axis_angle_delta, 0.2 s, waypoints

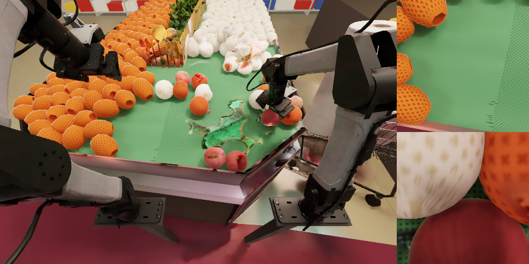R 394 -267 7, 19 -25 -95, -79 -61 0, 94. L 274 318 275, 47 1 -88, 0 -100 -1, 94. Camera -121 36 511, 63 4 -78, 1 -100 -4

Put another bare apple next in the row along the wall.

right position: -1.0 0.0 -1.5; rotation: 0.15 0.97 0.18 2.0; gripper: 9.4
left position: 0.0 0.0 0.0
